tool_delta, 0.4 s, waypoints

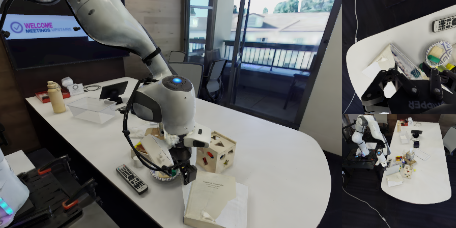R 29 455 478, 4 99 16, -50 -12 86, 66. Camera 640, 0 43 90, 100 1 0

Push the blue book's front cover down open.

R557538512520513492501
